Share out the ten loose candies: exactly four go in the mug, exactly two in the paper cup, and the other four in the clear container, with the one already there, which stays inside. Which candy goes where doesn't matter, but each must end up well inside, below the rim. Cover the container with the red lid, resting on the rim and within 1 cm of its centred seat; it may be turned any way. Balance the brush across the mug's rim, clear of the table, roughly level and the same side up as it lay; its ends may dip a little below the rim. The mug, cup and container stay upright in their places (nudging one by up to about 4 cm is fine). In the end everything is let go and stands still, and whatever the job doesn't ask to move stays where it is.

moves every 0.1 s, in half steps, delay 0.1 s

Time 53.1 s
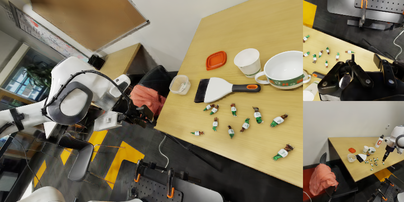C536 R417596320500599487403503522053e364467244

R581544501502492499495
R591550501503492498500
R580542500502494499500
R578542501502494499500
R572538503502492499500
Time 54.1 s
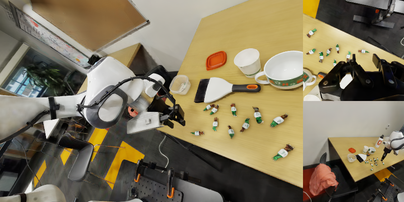C536 R439611319501599490402503518048e377469260

R530512507503496500494
R529510506503498500495
R528510504
R528510504
R528510504
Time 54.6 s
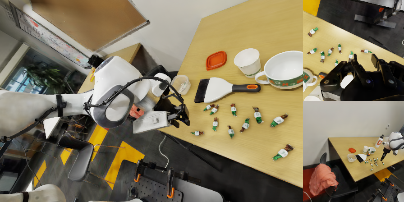C536 R442614319502600490401503517042e380470264

R524508505
R520504503
R515502504
R512500503
R512498503
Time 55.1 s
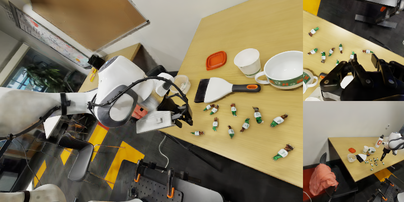C536 R444615319501599490401503517042e381471265

R512498503
R511498502
R507500502
hold
hold
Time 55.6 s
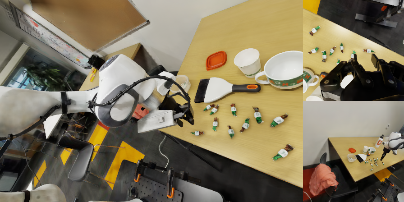C536 R445615320501600491401503516042e381471265

hold
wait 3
R507494500503498500500
R517488500
R539506498
R559528495504498502500
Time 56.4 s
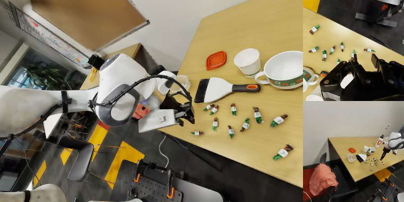C536 R446615320501600492401502516042e382471266

R561540494
R564560495503498500500
R563574497
R560582500503496500500
R557588502
